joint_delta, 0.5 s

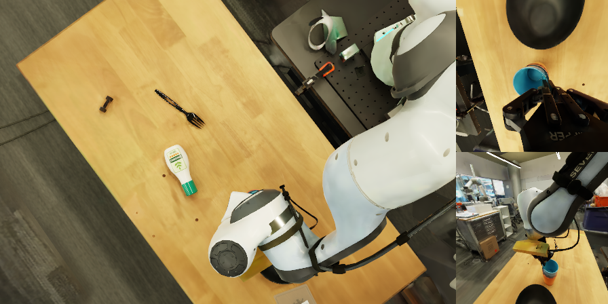R joints 22 34 -14 -111 11 132 93, 562 96 133, -19 -1 -98, 98 -3 -19, 3. Camera 545 -34 1166, -3 -3 -100, -81 58 1

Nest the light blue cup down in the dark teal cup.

R493514506503506525482499
